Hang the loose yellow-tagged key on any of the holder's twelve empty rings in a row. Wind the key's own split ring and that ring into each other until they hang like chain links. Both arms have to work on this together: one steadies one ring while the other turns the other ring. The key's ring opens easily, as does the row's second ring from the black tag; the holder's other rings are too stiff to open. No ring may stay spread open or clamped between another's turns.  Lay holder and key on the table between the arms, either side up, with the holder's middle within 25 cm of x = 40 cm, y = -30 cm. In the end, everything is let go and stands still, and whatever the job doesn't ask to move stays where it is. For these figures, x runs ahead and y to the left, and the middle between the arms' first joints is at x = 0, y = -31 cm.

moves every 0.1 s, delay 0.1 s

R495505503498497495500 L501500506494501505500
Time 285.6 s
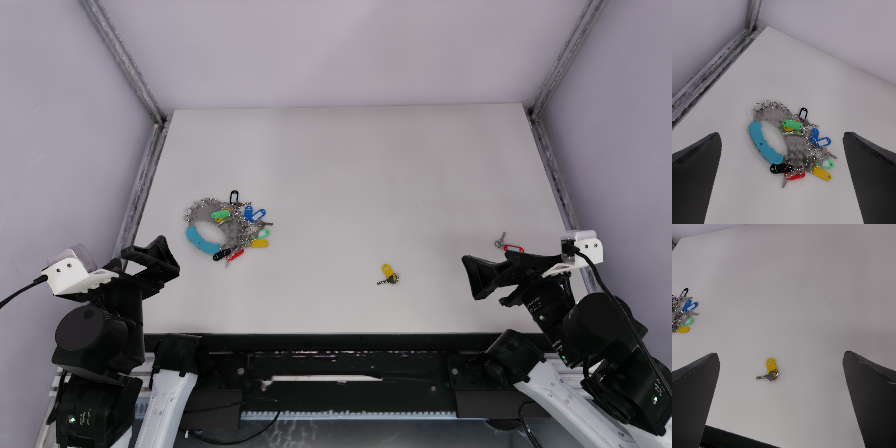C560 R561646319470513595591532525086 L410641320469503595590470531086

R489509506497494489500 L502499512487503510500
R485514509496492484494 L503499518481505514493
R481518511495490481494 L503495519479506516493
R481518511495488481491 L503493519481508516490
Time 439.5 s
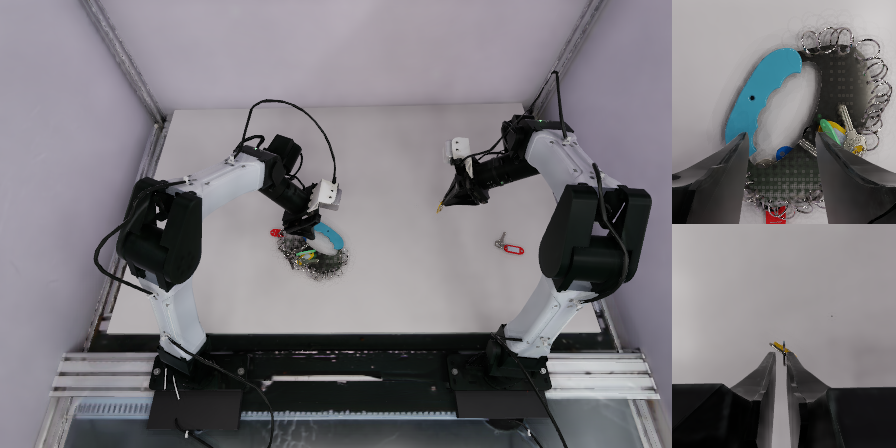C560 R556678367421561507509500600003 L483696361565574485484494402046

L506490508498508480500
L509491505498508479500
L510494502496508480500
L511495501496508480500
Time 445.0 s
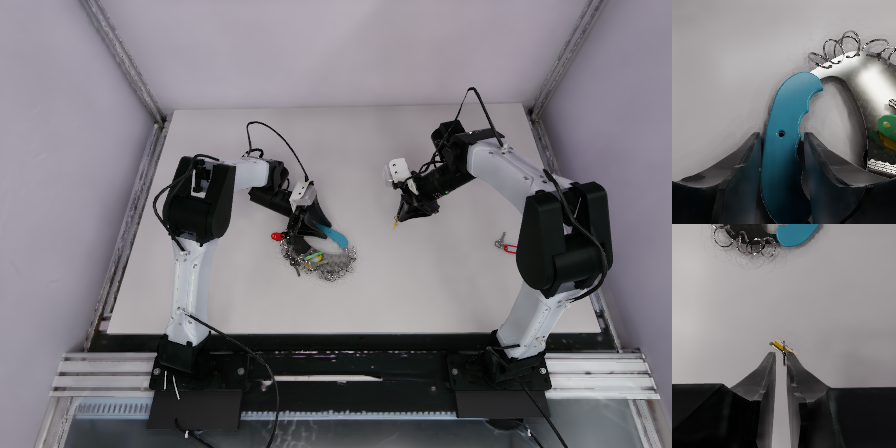C560 R529683359426566487483500599003 L490709365591526468468493405028

R486510497500497496498 L489499515505492504490
R486510498500497496498 L487499516505491504490
R486509499501497496498 L486500517505491504490
R486509500501497496498 L485500518505490504490
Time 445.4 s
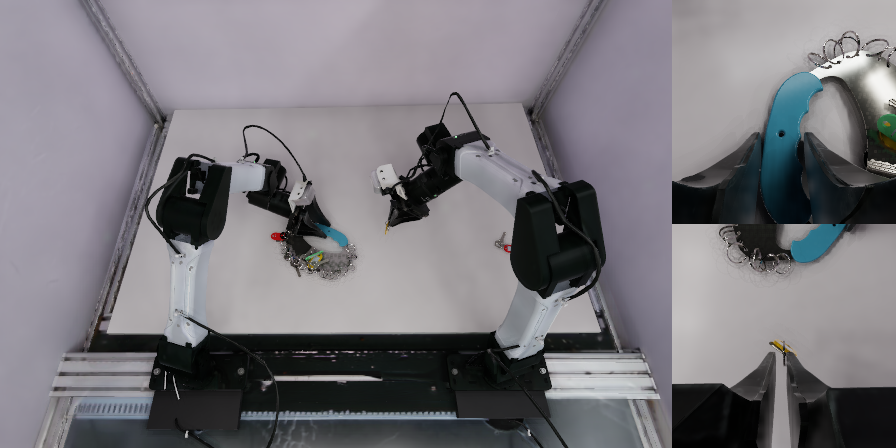C560 R524685356428567483478501597003 L489709366593525473474493404028

R490507503501498497498 L486500517505492505490
R491505504502499497498 L485501517505492505490
R492504506502499498498 L486501517505492506490
R490502506503499498498 L485502516505492506490
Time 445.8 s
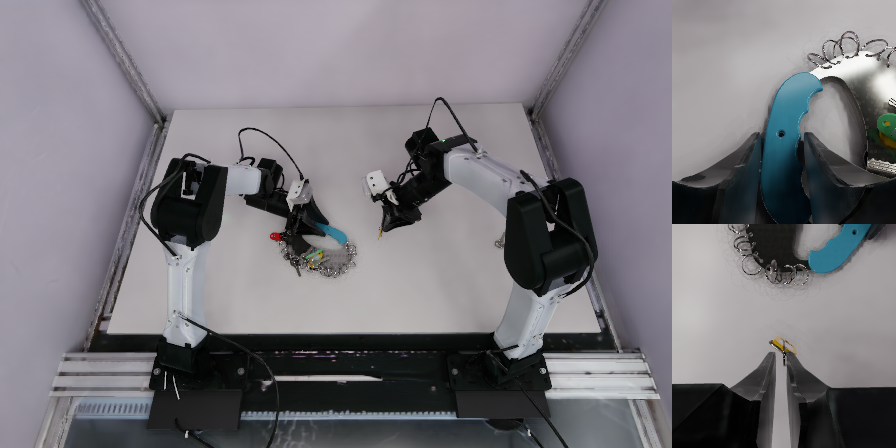C560 R521687355430568480475503597003 L488709368594525476477492403028

R491502506503499498498 L486501515505493506490
R493502508503500498498 L487503514505494506490
R494502509503501498498 L487505512505495506490
R496501510503501499498 L487508510506495506490
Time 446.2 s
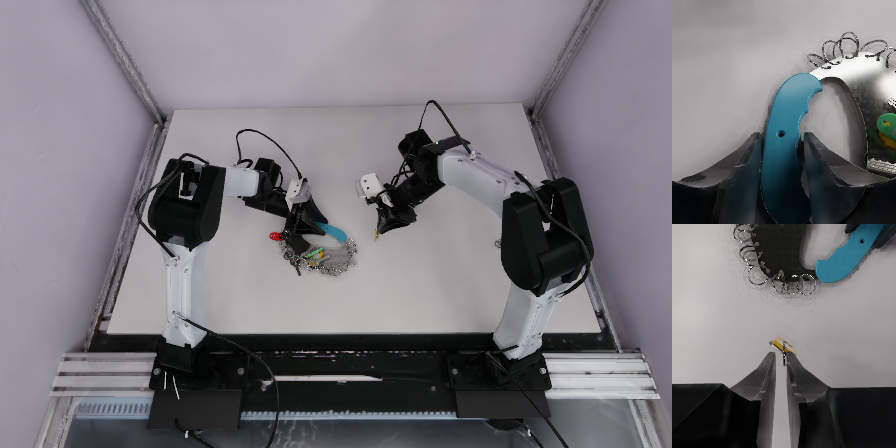C560 R519688354431569478473503596003 L488709368595524478480491402028

R497501509 L487510508506495506490
R498500509 L487510508506495506490
R498500508 L487510508505496507490
R498500508 L487510508504496508490
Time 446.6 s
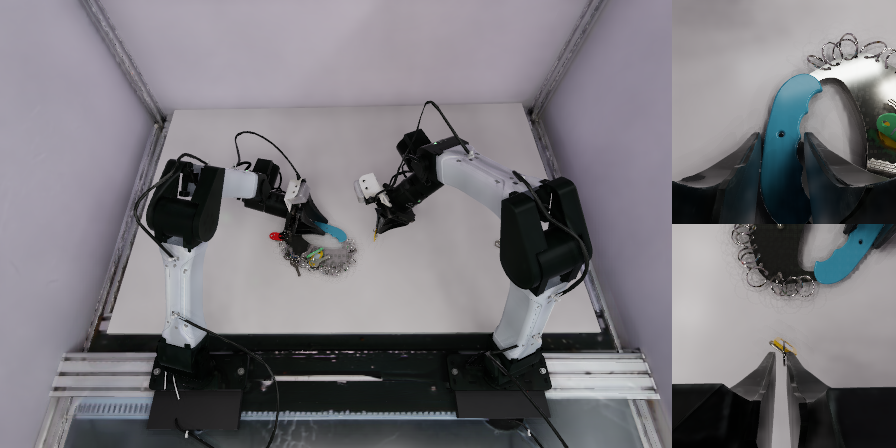C560 R518688354431569479473503596003 L488709368595523479481493402028

R498500508 L488510508504496508490
R498500507 L487510508504496508490
R499500505 L487510508504496508490
R500500503 L487510508504496508490
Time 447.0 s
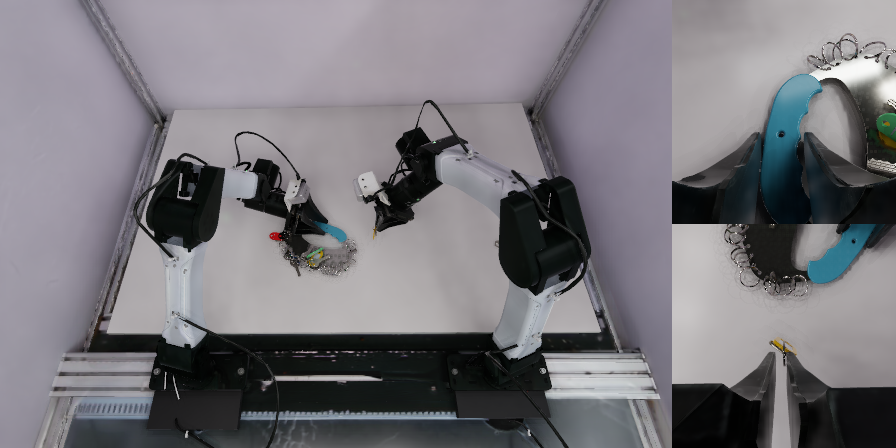C560 R518688356431570481474501596003 L488709368595522480481493402028

L488510508504496508490
L487510508504496508490
L487510508504496508490
L488510508504496508490
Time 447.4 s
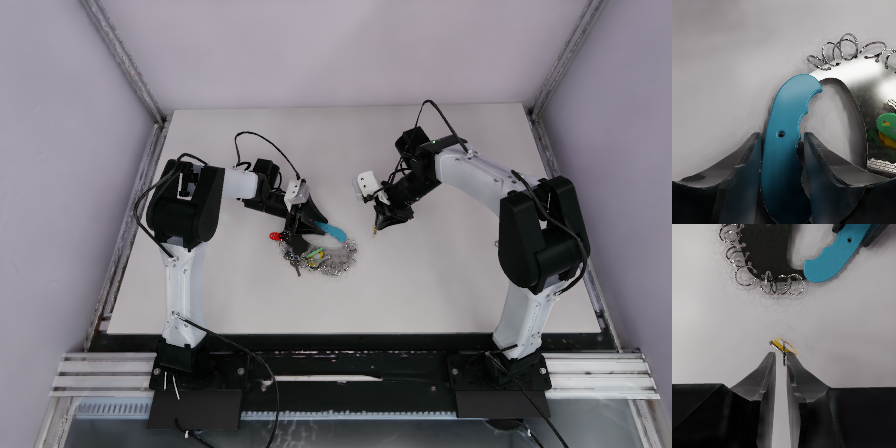C560 R518688356431570481474501597003 L488709368595522480481493402028

L487510508504496508490
R504500490500504496498 L488510508504496508490
R508500481501507492498 L487510508504496508490
R514501482502507488498 L487510508504496508490
R520497488504505485498 L488510508504496508490
R523495500506503484498 L487510508504496508490
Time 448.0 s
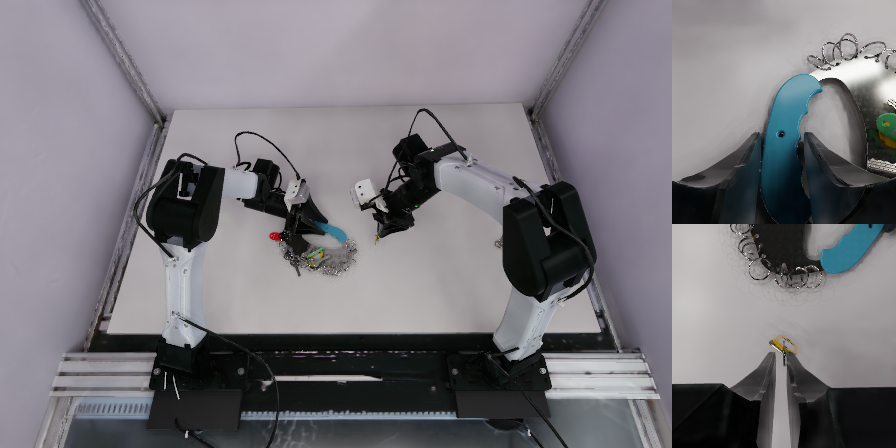C560 R519690353436575483478503597003 L488709368595522480481493402028

R528500502505502483498 L487510508504496508490
R528500502505501482498 L487510508504496508490
R527499502505500482498 L487510508504496508490
R525500502505500482498 L487510508504496508490
